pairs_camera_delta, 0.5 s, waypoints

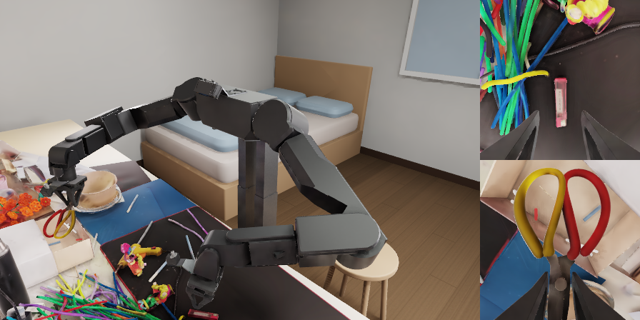R -561 143 1120, -2 93 37, -98 -9 18, 25. L -100 349 850, -24 87 44, 23 -39 89, 45. Camera 730, 0 -91 -41

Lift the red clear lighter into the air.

R: position x=-30 y=+64 z=+5 rotation rx=-3.3 ry=-11.4 rz=-5.5 grip=-25 | L: position x=-12 y=+41 z=+22 rotation rx=+0.7 ry=-0.9 rz=-0.4 grip=+1
